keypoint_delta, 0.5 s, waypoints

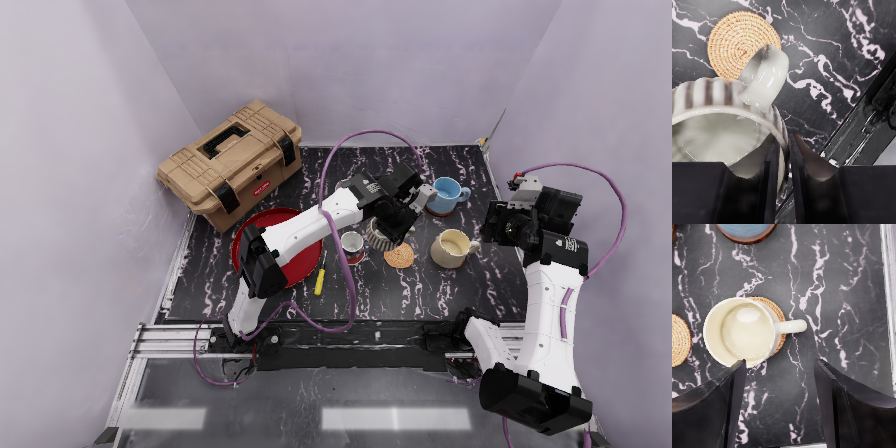R 388 634 356, 7 68 73, 100 1 -10, 51. L 151 666 348, 52 85 11, 56 -25 -79, 6. Camera 852, -2 86 51, 100 3 0

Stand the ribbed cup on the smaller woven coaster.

R499500500497500502506499500 L562579514488507489496505479
